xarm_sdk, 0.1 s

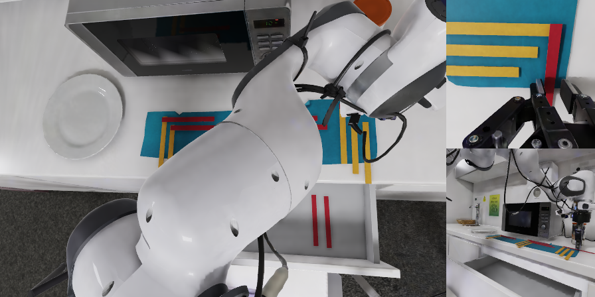R 548 -386 24, 0 1 -100, 100 2 0, 26. Camera 293 -198 714, 20 21 -96, 5 -98 -20
arm.set_servo_cartesian([547.6, -385.5, 23.6, 179.8, -0.3, 91.3])
arm.set_gripper_position(250)

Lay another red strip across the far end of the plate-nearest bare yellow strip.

arm.set_servo_cartesian([490.9, -366.8, 39.5, 180.1, -0.1, 101.7])
arm.set_gripper_position(254)
